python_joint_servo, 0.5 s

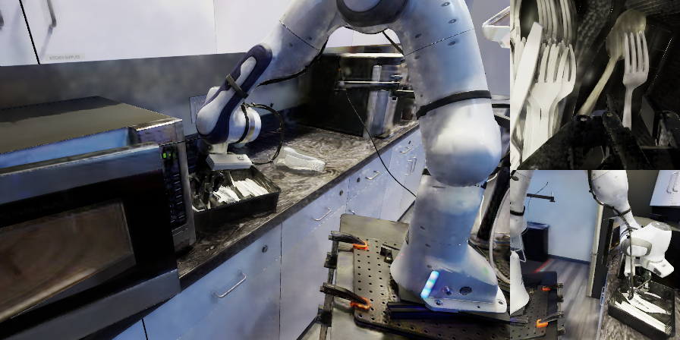R joints -21 25 11 -121 17 155 5, 615 -85 43, 20 17 -96, 50 83 25, 30. Camera 232 618 497, 26 -87 -41, -96 -28 -1
arm.servo_j([-0.361, 0.439, 0.187, -2.118, 0.289, 2.712, 0.086])
arm.gripper.move(0.030)

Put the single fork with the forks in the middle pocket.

arm.servo_j([-0.337, 0.514, 0.176, -2.064, 0.283, 2.757, 0.116])
